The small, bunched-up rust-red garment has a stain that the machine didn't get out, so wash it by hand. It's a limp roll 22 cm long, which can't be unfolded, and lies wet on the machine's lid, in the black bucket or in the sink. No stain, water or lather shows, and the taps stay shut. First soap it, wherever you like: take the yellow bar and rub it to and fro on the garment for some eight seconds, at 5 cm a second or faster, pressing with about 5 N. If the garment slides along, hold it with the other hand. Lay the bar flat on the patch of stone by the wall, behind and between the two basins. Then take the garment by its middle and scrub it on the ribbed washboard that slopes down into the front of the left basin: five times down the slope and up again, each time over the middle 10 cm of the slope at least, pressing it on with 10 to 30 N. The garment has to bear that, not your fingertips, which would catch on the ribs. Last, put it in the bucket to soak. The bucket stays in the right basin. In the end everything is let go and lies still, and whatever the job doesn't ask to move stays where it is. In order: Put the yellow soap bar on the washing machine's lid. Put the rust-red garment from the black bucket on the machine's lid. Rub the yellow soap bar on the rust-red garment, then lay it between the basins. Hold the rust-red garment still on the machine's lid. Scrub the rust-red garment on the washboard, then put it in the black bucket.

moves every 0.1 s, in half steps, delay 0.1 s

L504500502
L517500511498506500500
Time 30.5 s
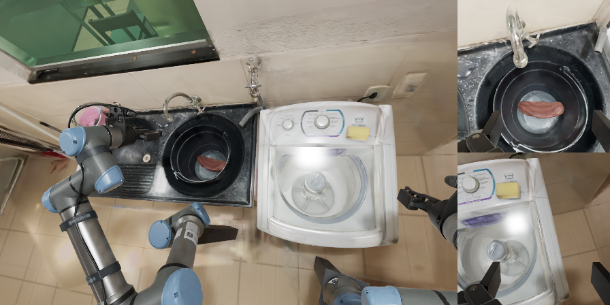C565 R580673273514587548595502469087 L374674343515587546595500469087

L537500522494512498500
L560500534490518499500
L585502541488522499500
L607508547488526501500
L631514548486530503500
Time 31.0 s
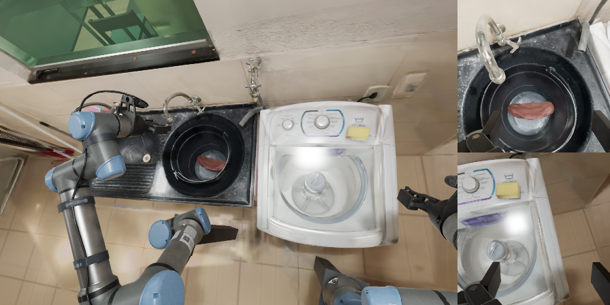C565 R580673273514587548595502469087 L386675349521590539591497458087

L655524546484532505500
L677532537484534505500
L696542523486536507500
L707548507487536509500
L714556488489534511500
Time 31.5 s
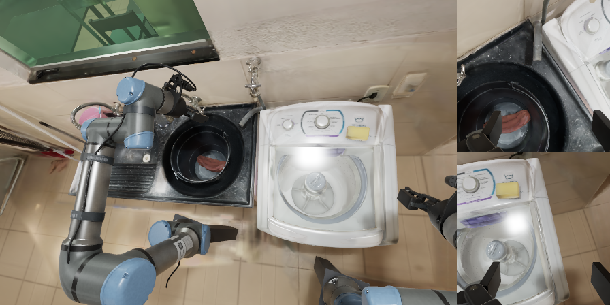C565 R580673273514587548595502469087 L425682357525594521576494436087

L709560470489532511500
L697564455493530511500
L675560446493526511500
L647554444497520508500
L611540453496516506500
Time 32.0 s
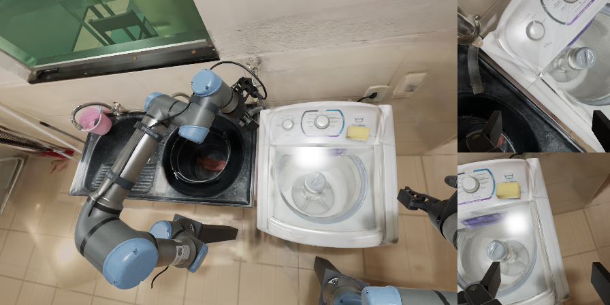C565 R580673273514587548595502469087 L470695349520598509559495420087

L568526469498510504500
L529510488
L506504498
hold
hold
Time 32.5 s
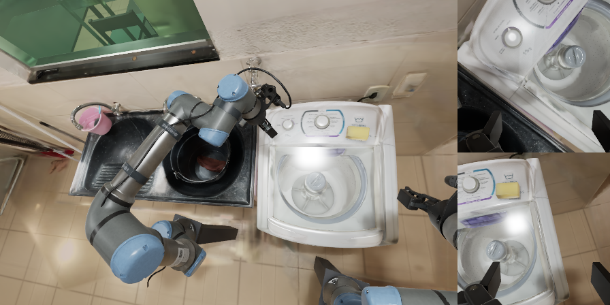C565 R580673273514587548595502469087 L482700344518598506555495416087

hold
L512502505502504500500
L545508521504512500500
L595518542508524499500
L642534559512536501500
L680556562514546501500
L710580554516554503500
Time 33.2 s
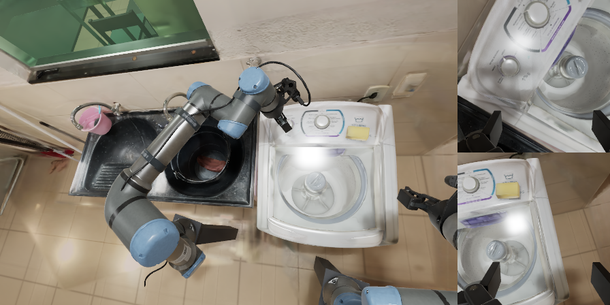C565 R580673273514587548595502469087 L500704352519598509540500408087

L725604539518558503500
L728624517518558503500
L714638496518554501500
L693640477516550501500
L658630466514544501500
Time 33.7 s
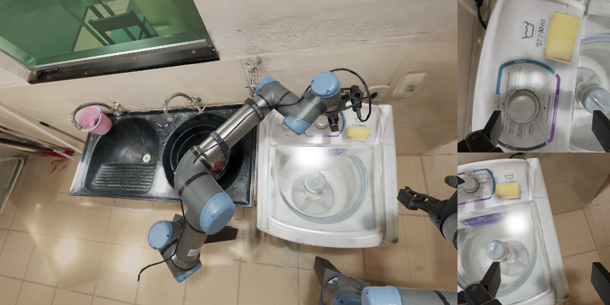C565 R580673273514587548595502469087 L550730357523596513497514401087

L618606464512534501500
L570570473508520501500
L531530488504508500500
L508508497
hold
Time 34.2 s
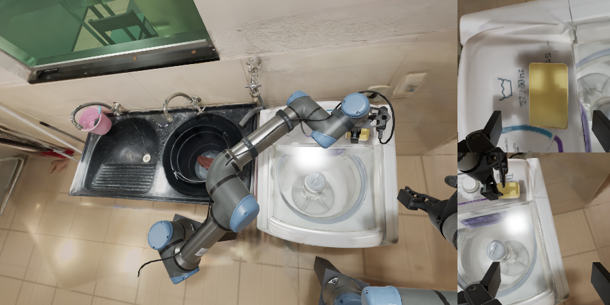C565 R580673273514587548595502469087 L571747352525596515477521405087

hold
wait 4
L502508500494502500500
L506520502488502501500
L508532503484502499500
L506540504486500499500
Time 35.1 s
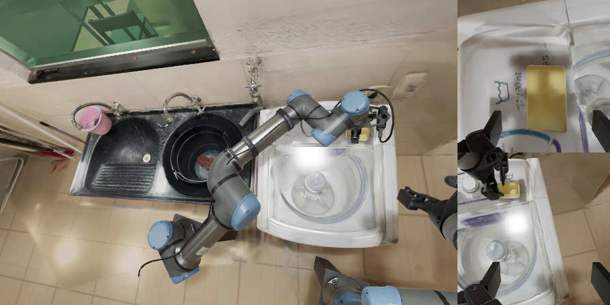C565 R580673273514587548595502469087 L572749352526596511476517404087

L506538502486502499500
L506538502486502501500
L506536502492500501500
L506538502
L504526502
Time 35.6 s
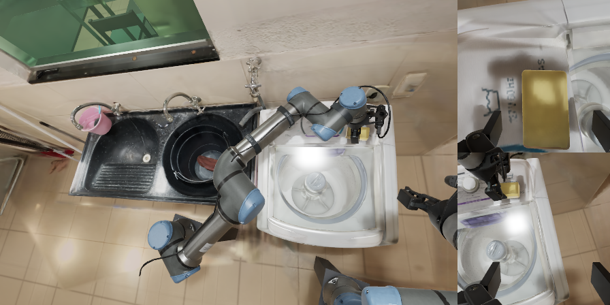C565 R580673273514587548595502469087 L573756352526596502476508403087

L506524500
L506524500
L506526500
L504518498
L504516500
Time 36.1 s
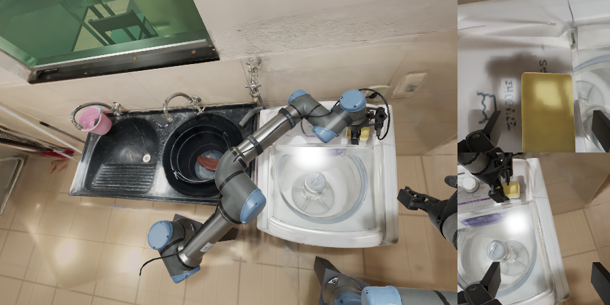C565 R580673273514587548595502469087 L574760352526596502476509403087

L502514498
L502514500
L500510498
hold
L500506498498500502460
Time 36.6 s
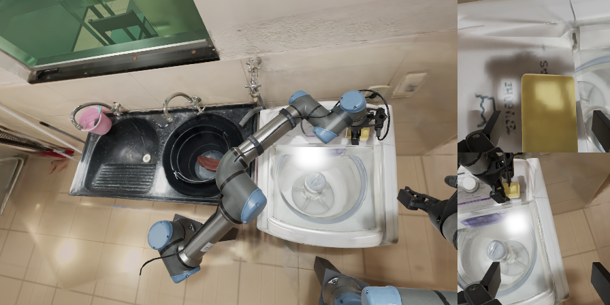C565 R580673273514587548595502469087 L575762352527596502476509403087

L500506498498500502460
L500506498500500500460
L500506498500500500460
L500498500500500500460
L500496500500500500460
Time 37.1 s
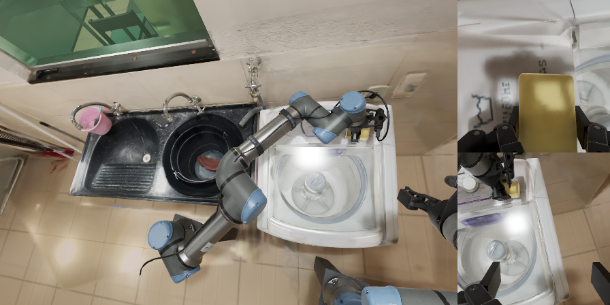C565 R580673273514587548595502469087 L575763352526596502476508403053

L500504500500500500460
L500500500500500500460
L502496500
L498504498
hold
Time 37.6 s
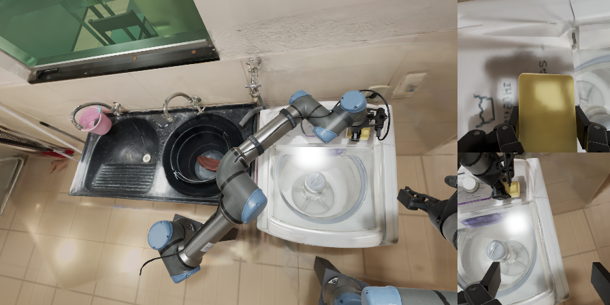C565 R580673273514587548595502469087 L575762352526597502476508403053

hold
L498486500
L492474499
L488466497
L486464499
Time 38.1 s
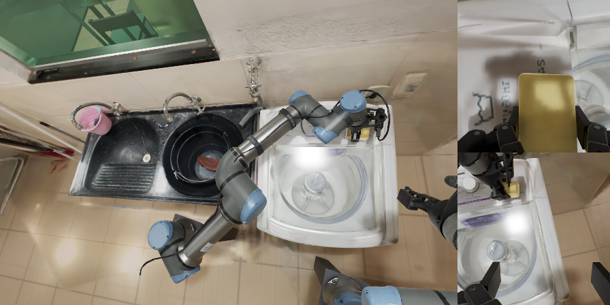C565 R580673273514587548595502469087 L574761352526597501476508403053

L488464501
L488466501
L492480501
L496490500
L498496502
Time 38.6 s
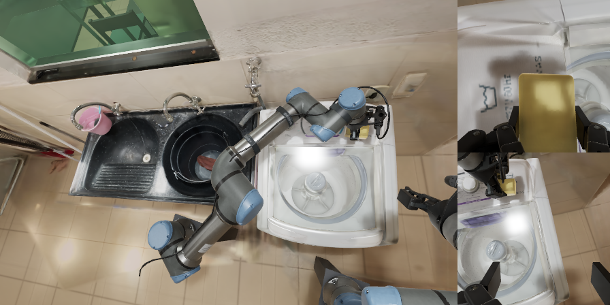C565 R580673273514587548595502469087 L572755351526597502476508403053

L498496502
L498496502
hold
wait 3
L496494496
L487480489
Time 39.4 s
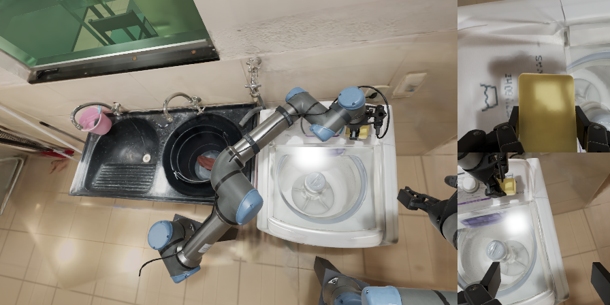C565 R580673273514587548595502469087 L572755351526597501476508403053

L472460478498502502490
L456440465498504502490
L437428450498506504490
L420418439498506504490
L407416428496504504490
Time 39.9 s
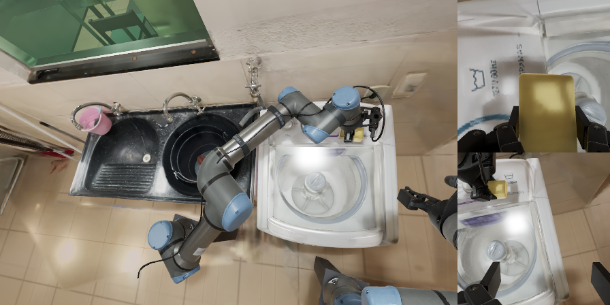C565 R580673273514587548595502469087 L562743344524597499473506404053

L394420419496504504490
L386430411496506504490
L382440410498506504490
L384452411498506504490
L392462417
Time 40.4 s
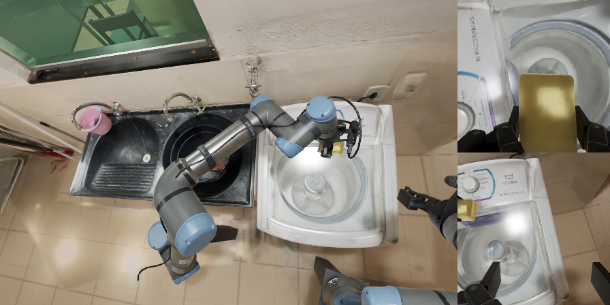C565 R580673273514587548595502469087 L536727324520598496469502405053

L407474426498504502490
L428484443
L455492463498502502490
L481498485
L496500496
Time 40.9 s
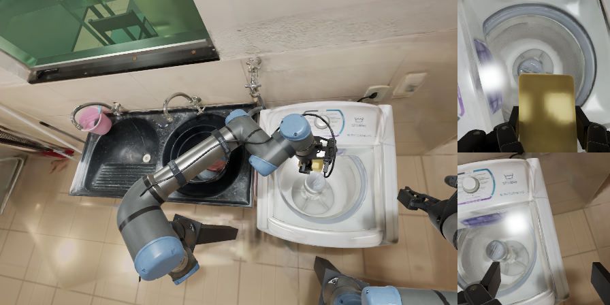C565 R580673273514587548595502469087 L519722311518598494467500405053

hold
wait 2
L491504509
L462508539502498500490
L419516581504494500490
L373522619504488500490
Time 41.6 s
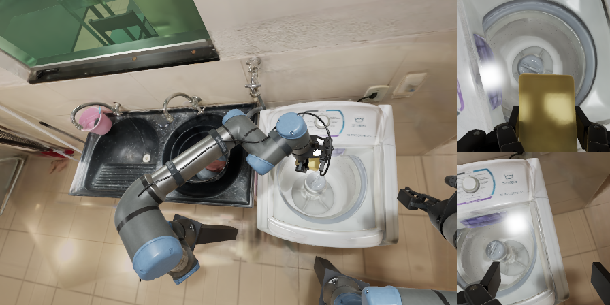C565 R580673273514587548595502469087 L514723315518598495468501405053

L331530639506486500490
L291538644506482500490
L256548632508482501490
L233556612508478501490
L221562580510478503490
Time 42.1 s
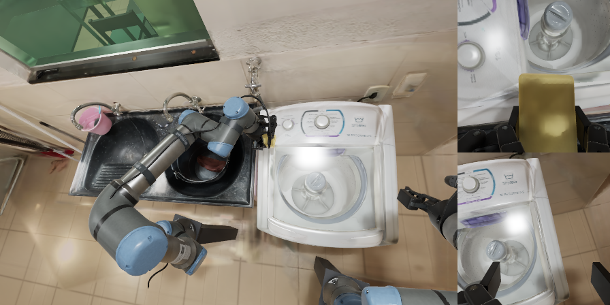C565 R580673273514587548595502469087 L469732345518598501480505402053

L220566546508478503490
L230572510508480505490
L252574480506480506490
L281574454506480506490
L316570440504480506490
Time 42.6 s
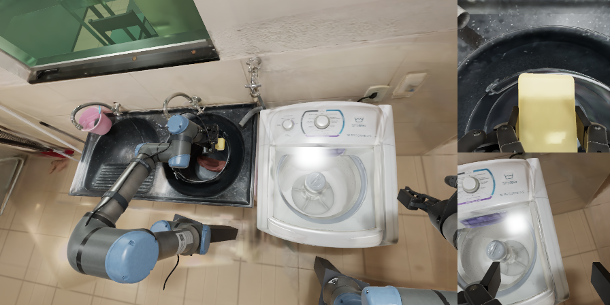C565 R580673273514587548595502469087 L408748350513599510497511401053

L351564434504484506490
L388554439502486504490
L421542451502490504490
L456526469502494502490
L481512487
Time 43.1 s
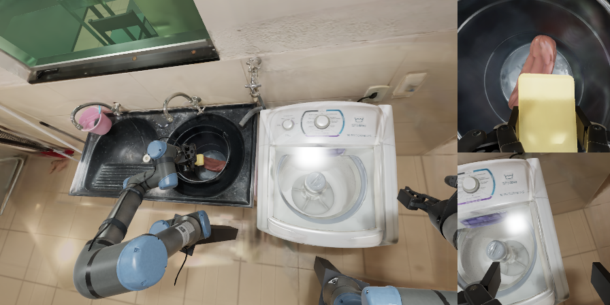C565 R580673273514587548595502469087 L379761337509599514508513401053

L496502498
hold
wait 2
L500506504498502500490
L499520516496508498490
L496542530492516497490
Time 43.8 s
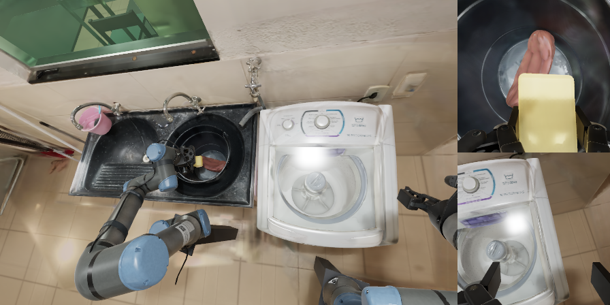C565 R580673273514587548595502469087 L377762336508599514507513401053

L495566542490526495490
L493588549488532493490
L495608548487536491490
L497624544487536489490
L498632536487536489490
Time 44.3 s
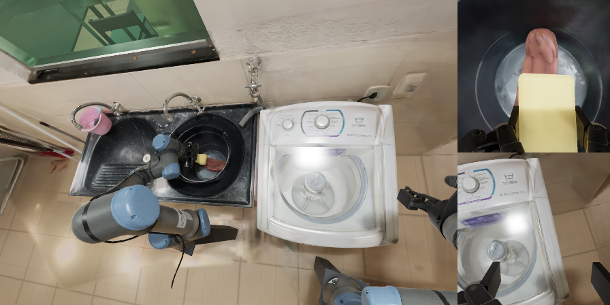C565 R580673273514587548595502469087 L377781346516599502485505401053

L500630524489534489490
L503618514491530489490
L504596506493522490490
L502562502495514492490
L500528500498506496490
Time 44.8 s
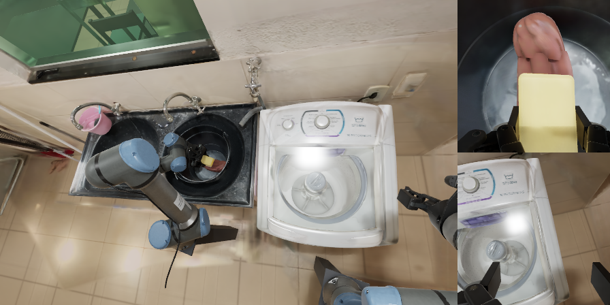C565 R580673273514587548595502469087 L377807350523597491463500407053

L500506500
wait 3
L500506500
L500508500
L500512500
L500510500
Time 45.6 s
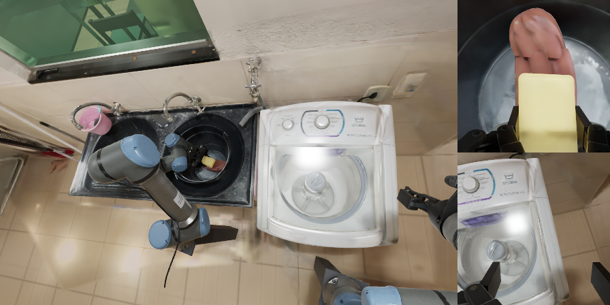C565 R580673273514587548595502469087 L377810350524596490461500408053

L500508500
L500506500
L500506500
L500506500
L500506500
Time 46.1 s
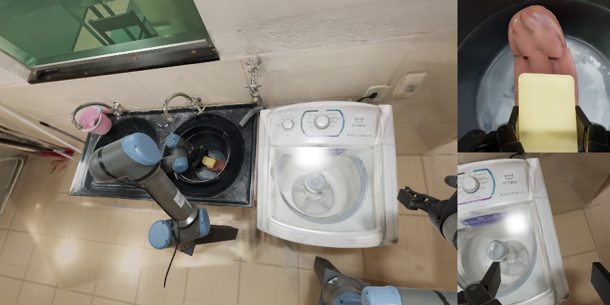C565 R580673273514587548595502469087 L377811350524596490461500408053

L500506500
L500506500
L500506500
L500506500
L500506500
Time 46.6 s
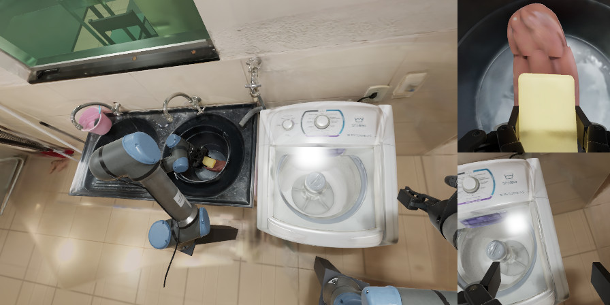C565 R580673273514587548595502469087 L377812350524596490461500408053

L500506502
L500506502
L500506500
L500506500
L500506500
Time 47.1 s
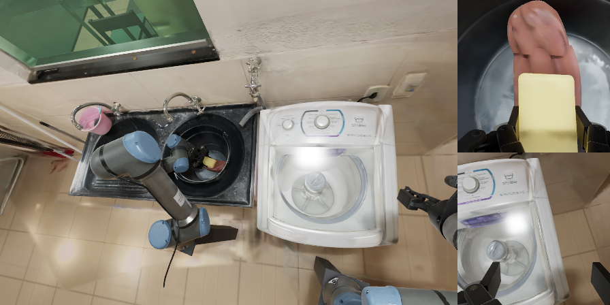C565 R580673273514587548595502469087 L377814351524597490461500408053

L500504498
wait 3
L500502500
L500504500
L500506500
L500506500
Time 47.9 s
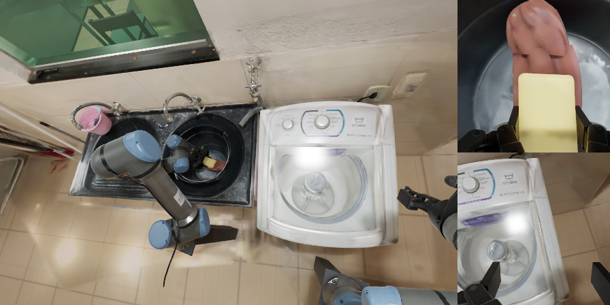C565 R580673273514587548595502469087 L377815350524596490461500408053

L500506500
L500506500
L500506500
hold
hold
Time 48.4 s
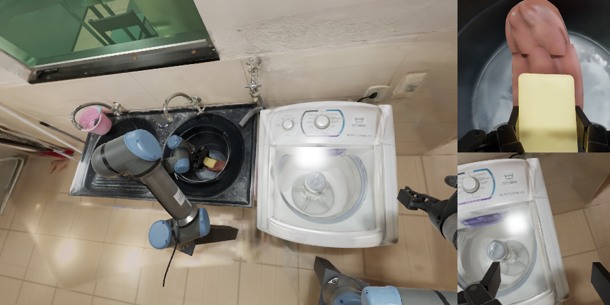C565 R580673273514587548595502469087 L377816350524596490461500408053

hold
hold
hold
L500504498
L500506498
L500504498
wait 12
L488502503
L476500508
L467500512
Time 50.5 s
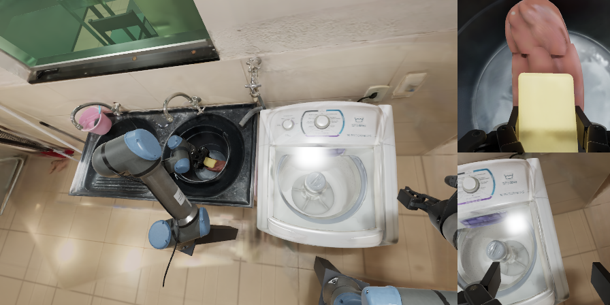C565 R580673273514587548595502469087 L377816351524596490461500408054

L500500500
L500500500
L517500491
hold
hold
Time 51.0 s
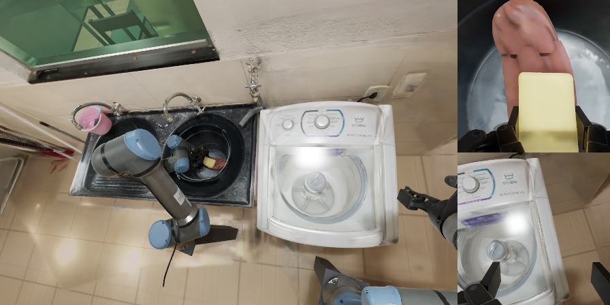C565 R580673273514587548595502469087 L376816351524596490461500408054

hold
L498490500
L498482500
L492484505502498500490
L486494507500494500490
L483498509500492500490
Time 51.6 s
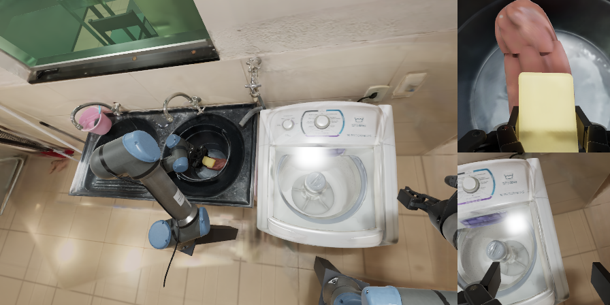C565 R580673273514587548595502469087 L375814351524597490462500408054

L485498509500492500490
L485500509500494500490
L487498509500494500490
L489500509
L490500505500496500490
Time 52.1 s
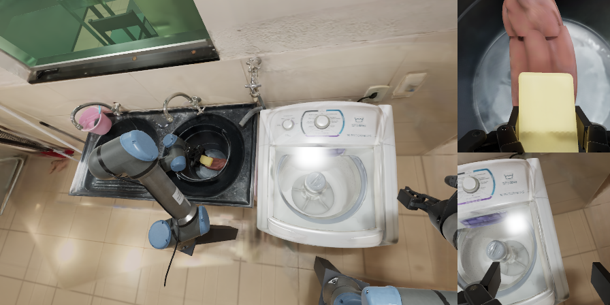C565 R580673273514587548595502469087 L372813353524597491467500406054

L490500507502496500490
L492500503500494500490
L496500502
L496502500
L494502502
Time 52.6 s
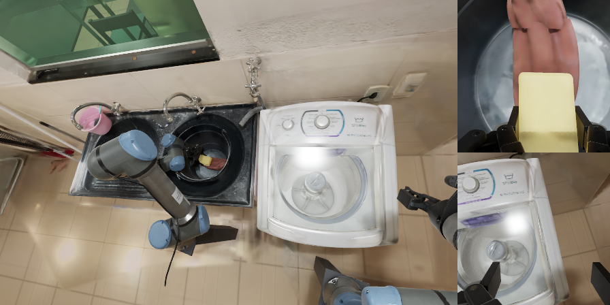C565 R580673273514587548595502469087 L370813354525597492470500405054

L494502502
L494502502
L494502500
L494504500
L496504500
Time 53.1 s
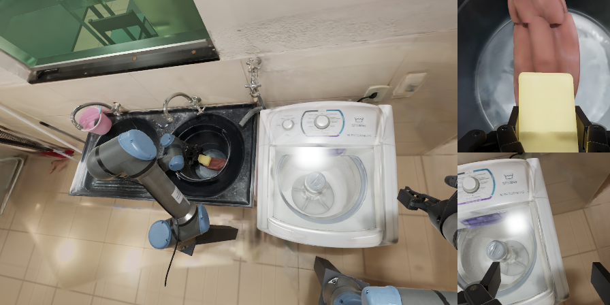C565 R580673273514587548595502469087 L369813355525597492470500405054

L496504500
hold
L498502500
L500504500
L500506500
L500506500
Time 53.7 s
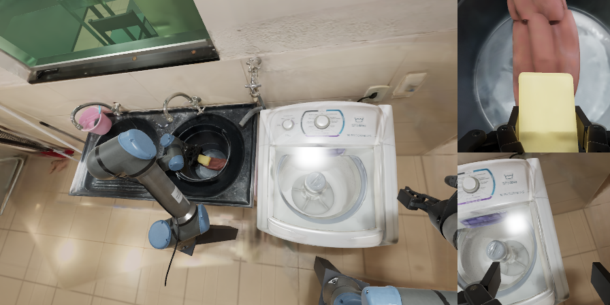C565 R580673273514587548595502469087 L368814355525597492470500405054

L500504500
L500504500
L500504500
hold
hold
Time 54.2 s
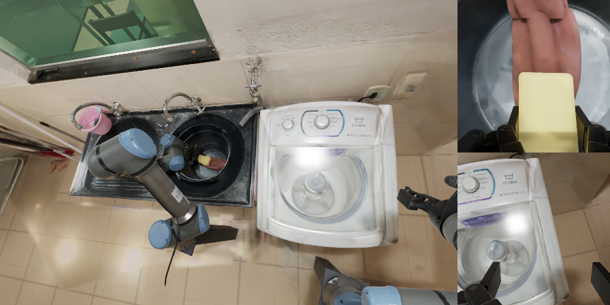C565 R580673273514587548595502469087 L368815355525597492470500405054

hold
hold
L500502500
L500504500
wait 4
L500502498
L498502498
hold
